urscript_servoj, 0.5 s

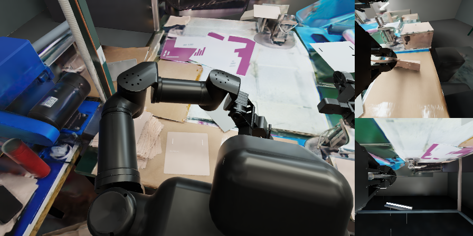R joints -130 -70 144 -107 -15 22 -23, 656 -371 308, 99 13 0, 0 0 100, 2. L joints 80 157 76 -95 -2 -23 -36, 381 -150 147, -6 -64 -76, 7 76 -64, 9. Camera -64 100 802, 61 13 -78, 21 -98 0
servoj([-2.2708, -1.2193, 2.5073, -1.8627, -0.2624, 0.3793, -0.3990]) # right
rq_move(250) # right
servoj([1.4048, 2.7419, 1.3238, -1.6607, -0.0421, -0.4039, -0.6356]) # left
rq_move(231) # left

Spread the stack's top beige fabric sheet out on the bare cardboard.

rq_move(255) # right
servoj([1.4195, 2.7008, 1.2470, -1.6731, -0.1075, -0.4195, -0.6633]) # left
rq_move(255) # left
